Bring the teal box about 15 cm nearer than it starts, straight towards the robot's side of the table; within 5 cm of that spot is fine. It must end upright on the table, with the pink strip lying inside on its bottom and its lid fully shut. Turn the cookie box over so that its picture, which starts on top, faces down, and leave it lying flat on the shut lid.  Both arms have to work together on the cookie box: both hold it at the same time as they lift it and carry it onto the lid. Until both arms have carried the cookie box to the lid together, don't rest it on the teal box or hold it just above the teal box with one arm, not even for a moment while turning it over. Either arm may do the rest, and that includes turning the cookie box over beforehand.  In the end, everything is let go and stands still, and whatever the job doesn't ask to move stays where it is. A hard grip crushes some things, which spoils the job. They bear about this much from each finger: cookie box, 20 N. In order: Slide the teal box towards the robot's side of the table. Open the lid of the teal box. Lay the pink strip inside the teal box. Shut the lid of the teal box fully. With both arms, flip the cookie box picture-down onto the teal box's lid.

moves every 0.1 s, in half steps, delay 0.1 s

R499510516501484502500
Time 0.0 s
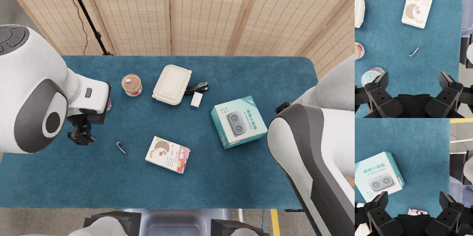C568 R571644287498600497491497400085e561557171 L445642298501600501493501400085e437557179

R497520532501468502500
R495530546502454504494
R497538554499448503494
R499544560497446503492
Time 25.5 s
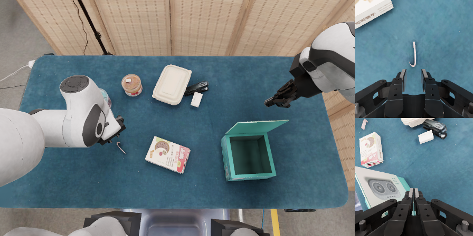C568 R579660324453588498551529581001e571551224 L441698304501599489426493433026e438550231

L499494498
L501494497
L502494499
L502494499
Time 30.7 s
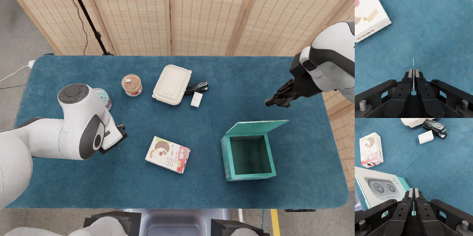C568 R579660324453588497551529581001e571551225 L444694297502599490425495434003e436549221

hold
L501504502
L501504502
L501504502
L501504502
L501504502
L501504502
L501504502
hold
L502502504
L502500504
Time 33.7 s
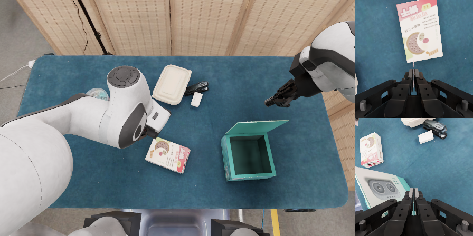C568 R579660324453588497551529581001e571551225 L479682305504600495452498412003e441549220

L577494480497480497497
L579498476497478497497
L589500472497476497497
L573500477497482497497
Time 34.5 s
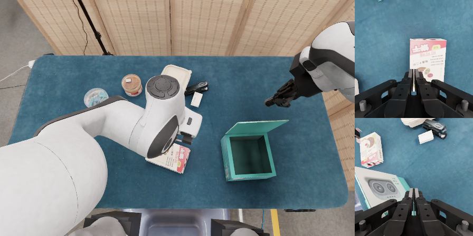C568 R579660324453588497551529581001e571551225 L501681299505600496468498405003e446549221

L576502478498480496497
L580504478498478496497
L590504476500476496497
L575504481500482496497
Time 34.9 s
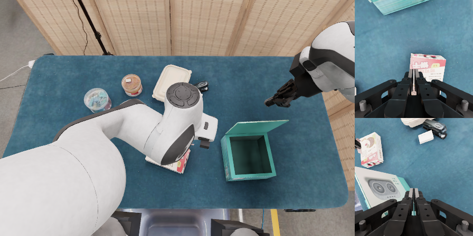C568 R579660324453588497551529581001e571551225 L512681295506600497477499403003e448550222

L578504479498482496497
L580504478498478496497
L591504478501476497497
L571504482501482497497
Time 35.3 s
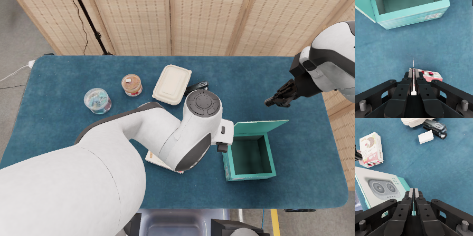C568 R579660324453588497551529581001e571551225 L524681291507600498486499401003e451550225

L573506482502482499497
L576506483500480500497
L588504481502478499497
L571504487502484499497
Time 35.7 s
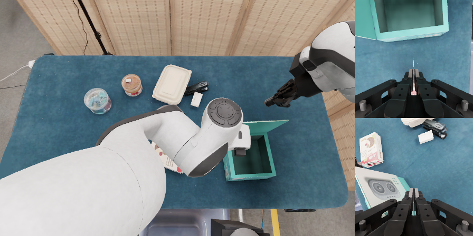C568 R579660324453588497551529581001e571551225 L534681287508600499496500400003e455551227

L576506489499488498497
L581508493499488498497
L580510496500488500497
L590512498500492500497
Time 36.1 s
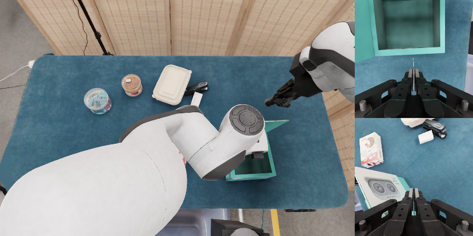C568 R579660324453588497551529581001e571551225 L545681285509600500502500400003e459553231

L597514499
L579514503
L581522504
L582528506
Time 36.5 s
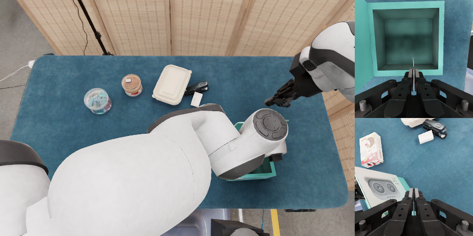C568 R579660324453588497551529581001e571551225 L558683284510600501504501400003e465556236

L564524505
L553542504
L538560506
L526578508
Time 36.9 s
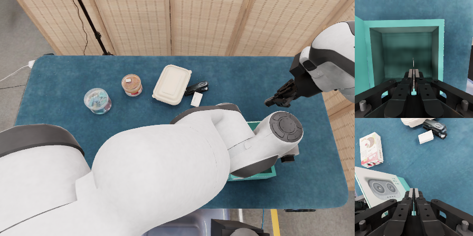C568 R579660324453588497551529581001e571551225 L567687284510600501504500400003e472561242

L522588510
L518568509
L516562510
L514550511
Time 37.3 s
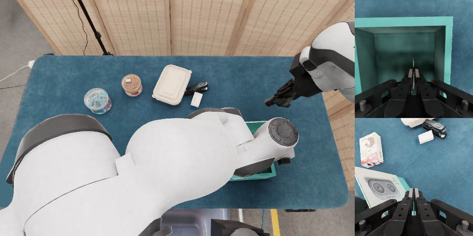C568 R579660324453588497551529581001e571551225 L569698283508600499504499400003e478566247

L514544511
L511536510
L510532508
L509528509
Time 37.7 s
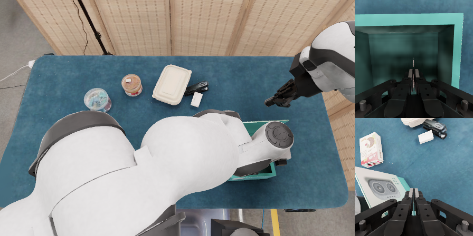C568 R579660324453588497551529581001e571551225 L570704284508600499504499400003e481569250

L509524509
L507516510
L507516510
L506516508
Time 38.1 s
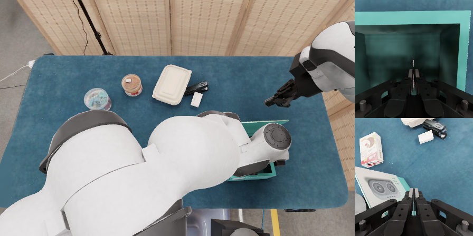C568 R579660324453588497551529581001e571551225 L571708284508600499504499400003e483571251

L506518508
L506520508
L506514508
L506510508
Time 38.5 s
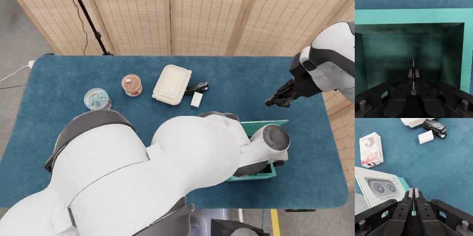C568 R579660324453588497551529581001e571551225 L571710284508600499504499400003e484572252

L504504509
L504502509
L504500509
L504502509
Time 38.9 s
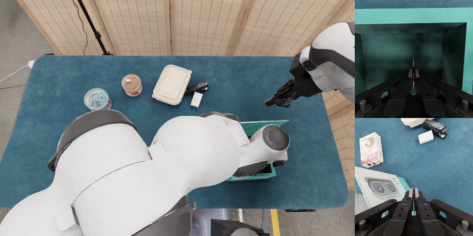C568 R579660324453588497551529581001e571551225 L571711284508600499504499400003e484573252

L503502507
L502502504
hold
hold
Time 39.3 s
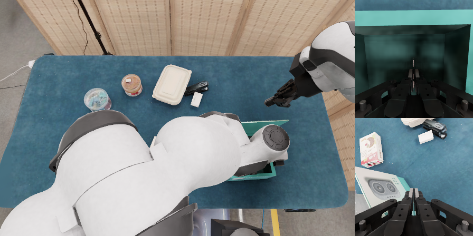C568 R579660324453588497551529581001e571551225 L571711285508600500505500400003e485573252

hold
hold
L500500500500500500519
L500500500500500500519
L500500500500500500517
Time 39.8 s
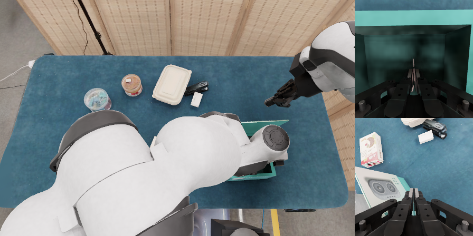C568 R579660324453588497551529581001e571551225 L572711285508600500505500400009e485573252

L500500500500500500509
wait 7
L496464500
L494428501
L488392499
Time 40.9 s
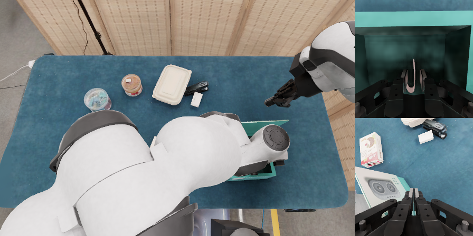C568 R579660324453588497551529581001e571551225 L572710285509600501505500400022e484572251

L480366496
L459358488497502495500
L439360482498504490500
L400380474497506479500
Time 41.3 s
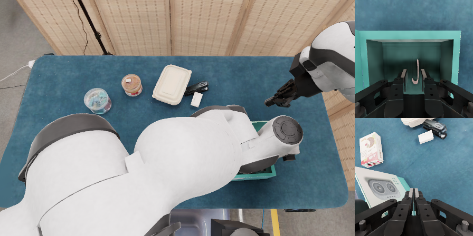C568 R579660324453588497551529581001e571551225 L574694287512599503506502400022e478566246

L367400469497508470500
L348412467498510463500
L368442473503508474500
L368446473508508474500
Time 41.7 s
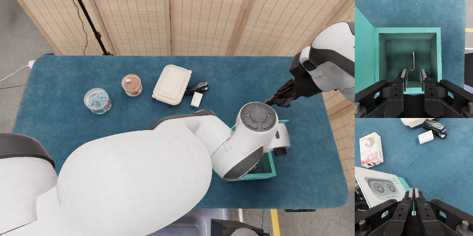C568 R579660324453588497551529581001e571551225 L563679285528596498504497400022e464556236

L404460474508506483500
L432474477508506488500
L454484482506504495500
L469494486505504497500
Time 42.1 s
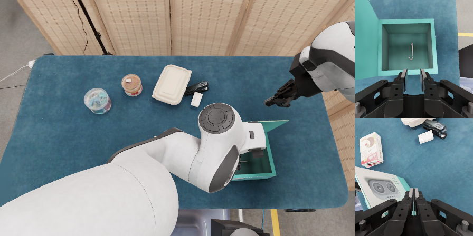C568 R579660324453588497551529581001e571551225 L552673284537593499502498400022e456551225

L477498489
L480500490
L482500489
L482498491
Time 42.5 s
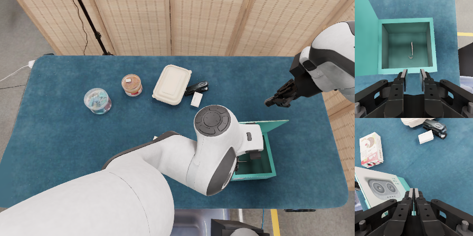C568 R579660324453588497551529581001e571551225 L551673283537593500502499400022e455551223

L486496493
L492496497
L497496499
hold
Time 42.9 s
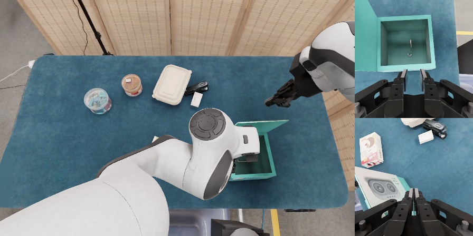C568 R579660324453588497551529581001e571551225 L548673282537593501501501400022e453550221

hold
L503502501
L503502501
L503502501
L503502501
L503502501
L503502501
L503502501
R493500481 L479502516496502500495
R487502462 L454502534491504500495
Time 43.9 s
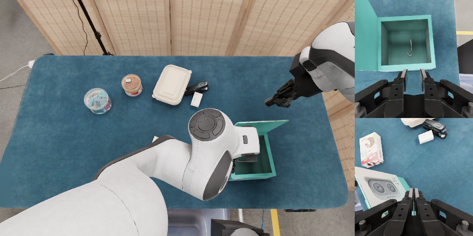C568 R579660324453588497551529581001e571551224 L548673282537593501501501400022e453550220

R482502447 L432502549488506499500
R482500433 L421498557486506498495
R485500425 L418494556488508497495
R488500422 L422488551488508497500
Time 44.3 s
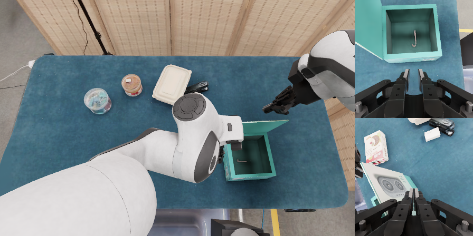C568 R577660317452588496550531581001e569550219 L538675289537593495499495400014e452550222

R496504416 L426486550488508497500
R502508413 L428484549488508497500
R507512411505502497499 L426486550488508497500
R510522412507502497499 L422488551488510497491
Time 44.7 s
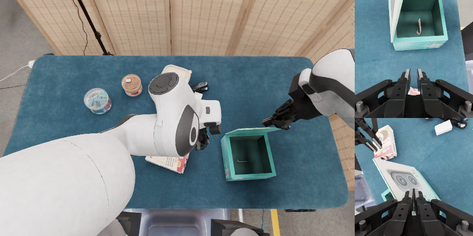C568 R575661305452588495550533580001e567549209 L526674297539592489496489401013e450550224

R511532415507500497499 L421492552488510497491
R513538419509500496499 L419494553488510499494
R514548425509500496499 L416500548487510500500
R515556429509500496499 L412506543483512501500
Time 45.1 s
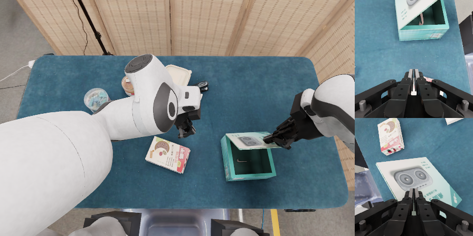C568 R576665292452587494551533580001e566549200 L514673304541590483493484402004e447550226

R515560433509498496499 L413508540483514501500
R515568442508498494499 L408510534480514500490
R516574449506500495499 L405512529480514500496
R517578455506500495499 L404514525478514501496
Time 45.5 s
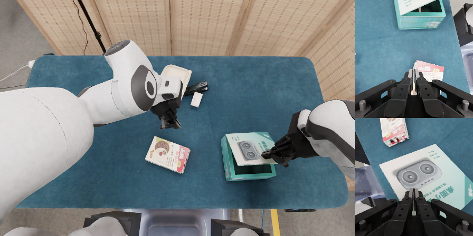C568 R576673281452587495551533580001e565550195 L501673309541587474488477404003e446551231

R517574466507500497499 L400516518478514501500
R518570476507500497499 L400516513478516499500
R516568488505500497499 L400516509478516499500
R515566495 L398518508476516500499
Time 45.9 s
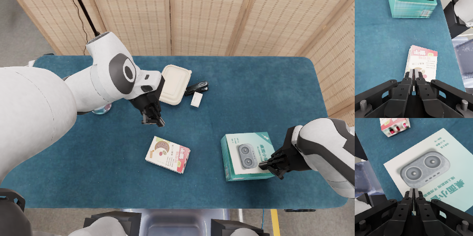C568 R576682274453588495551532580001e566550196 L487674310541583463482468407001e444552237

R513564500 L397518506476516500499
R512562503 L397520506476516500499
R512556508 L405536500477514502499
R511552510 L411550493477514502499
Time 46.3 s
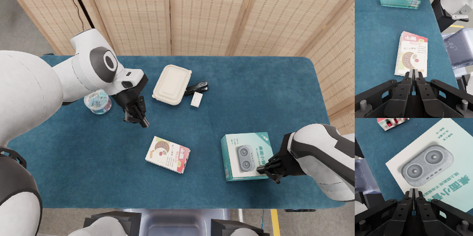C568 R576690272453588496551531580001e568549201 L473676310541578452476459412001e442554245

R512540512 L432548492481512502499
R513530514 L456558485486512502499
R512528512 L476566482491510504499
R505502515 L492572477494508505499
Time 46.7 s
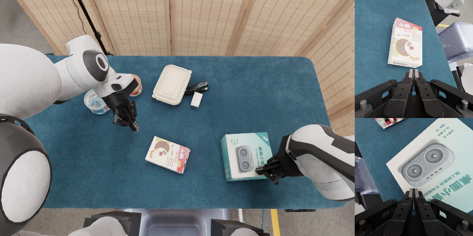C568 R576692272452588496551531580001e569549204 L465683308541573445472453416001e441558252

R497476517 L498578477496506506499
R477454522501498497499 L504580471499506507499
R459434526496496500499e489504439 L510580469501504506499
R463440524e490504445 L509560476
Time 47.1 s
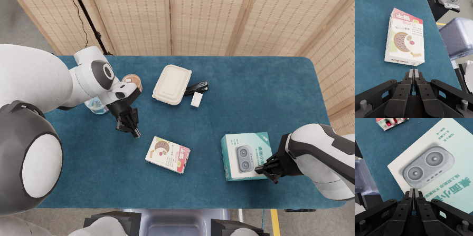C568 R575690273452588495550532581001e568549202 L465693304539572442471450418001e441561258

R449452528491496504499 L504538485
R437468529486494509499 L499520494
R430480530482492508499 L497510499
R421488539478492510499 L498508501
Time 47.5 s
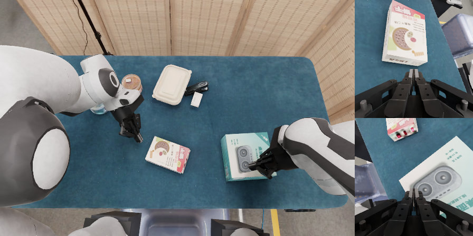C568 R566683275450586490546536581001e568550197 L467698302538572442470450419001e442562260

R413494545475490512499 L499506498
R414498547475490514499 L498506496
R411506550474490514499 L498502496
R409512551474490514499
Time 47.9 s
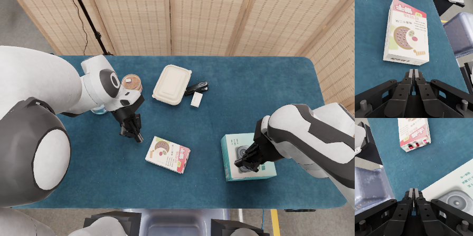C568 R553680277447582479540546579001e568549203 L467699302537573442471450418001e442562260

R417514549475492512499
R417528549475492512499
R414538549475492514499
R426538545479494512499
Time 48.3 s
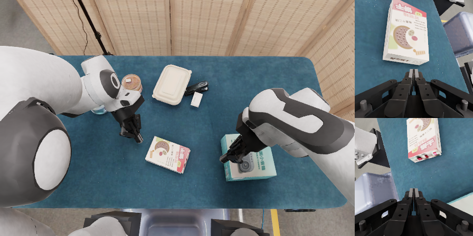C568 R541681280444576467533557576001e566550216 L466699302537573443471450418001e442562260

R433550542483496510499
R442556540485498509499
R447556538486498509499
R459546535490498507499
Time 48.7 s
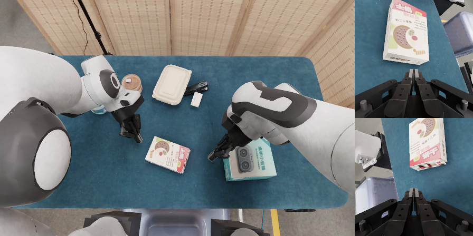C568 R533687283443571459529564571001e564552228 L466699302537573443471450418001e442562260

R464542532493498508499
R466538531495500509499
R468534530497500508499
R470532530499500507499
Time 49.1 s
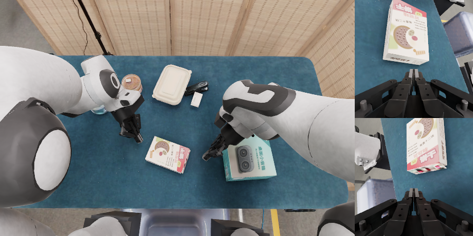C568 R529691284443569455527567569001e563555236 L466699302537573443471451418001e442562260

R473530528499500507499
R473530528499500507499
R475530527501500506499
R475532527501500506499
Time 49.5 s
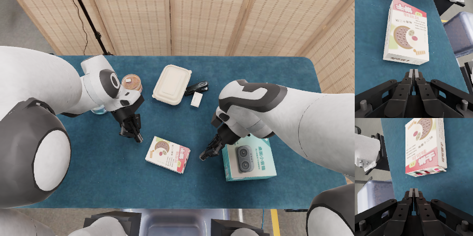C568 R527694285442567454527569567001e562556240 L466699302537573443471451418001e442562260

R477528526502500508499
R480526527503500507499
R483522525503500505499
R485518525503500505499
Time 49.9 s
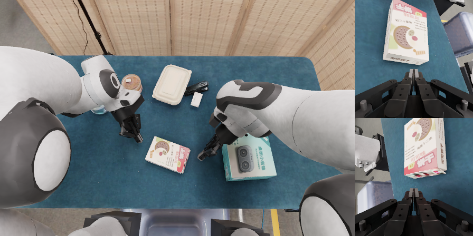C568 R525695285442566453526570567001e561557242 L466699302537573443471451418001e442562260

R485516525504500505499
R487516524504500505499
R490516520
R494514516
